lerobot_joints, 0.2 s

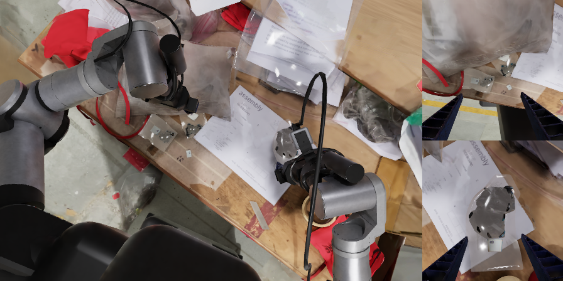R joints -23 -34 12 -119 -44 95 -100, 373 -169 90, 30 30 -91, 72 -70 1, 86. L joints -49 47 -28 -108 66 109 30, 354 177 148, 3 -6 -100, 11 -99 7, 93. Camera 198 -7 984, 14 6 -99, 41 -91 0
{"right_j1.pos": -22.8, "right_j2.pos": -33.8, "right_j3.pos": 12.4, "right_j4.pos": -118.5, "right_j5.pos": -43.6, "right_j6.pos": 95.2, "right_j7.pos": -99.7, "right_grip.pos": 83, "left_j1.pos": -49.3, "left_j2.pos": 47.0, "left_j3.pos": -28.0, "left_j4.pos": -107.9, "left_j5.pos": 66.4, "left_j6.pos": 109.2, "left_j7.pos": 29.6, "left_grip.pos": 90}

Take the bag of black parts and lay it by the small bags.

{"right_j1.pos": -25.8, "right_j2.pos": -32.8, "right_j3.pos": 16.1, "right_j4.pos": -118.1, "right_j5.pos": -45.1, "right_j6.pos": 95.5, "right_j7.pos": -102.1, "right_grip.pos": 70, "left_j1.pos": -54.7, "left_j2.pos": 41.8, "left_j3.pos": -31.0, "left_j4.pos": -100.4, "left_j5.pos": 68.0, "left_j6.pos": 109.4, "left_j7.pos": 21.3, "left_grip.pos": 91}
